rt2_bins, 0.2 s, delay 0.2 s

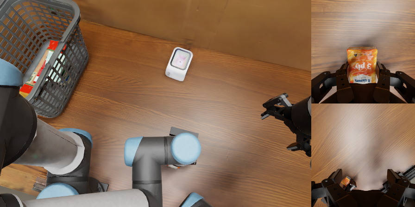R 325 -246 325, -3 1 -100, -67 -74 1, 85. L 222 -31 33, -1 1 -100, 1 -100 -1, 47. Camera 141 24 820, 33 9 -94, 26 -97 0

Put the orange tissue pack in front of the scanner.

0 128 128 128 128 128 128 0 128 128 128 128 128 128 233
